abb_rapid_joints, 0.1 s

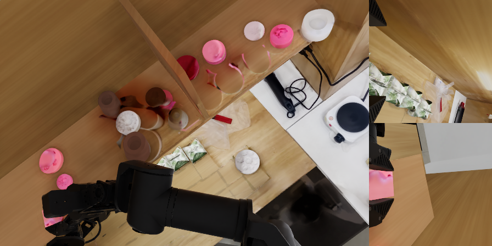R joints -119 -2 84 -85 -104 31 32, 237 346 501, -37 81 -46, 91 41 -1, 48. L joints 30 17 37 -150 15 63 -37, 375 333 129, 78 -24 -57, -29 -96 0, 108. Camera 319 -164 1309, 22 24 -94, 16 -96 -21
T_ROB_R: MoveAbsJ [-119.4,-2.4,84.3,-85.3,-103.8,30.6,31.9], vmax, fine, tool0;
T_ROB_R: g_MoveTo 47.9;
T_ROB_L: MoveAbsJ [29.5,17.2,37.3,-150.2,15.3,63.1,-37.3], vmax, fine, tool0;
T_ROB_L: g_MoveTo 107.8;

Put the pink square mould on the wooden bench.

T_ROB_R: MoveAbsJ [-119.4,-2.8,84.1,-85.6,-104.1,30.7,31.8], vmax, fine, tool0;
T_ROB_R: g_MoveTo 33.5;
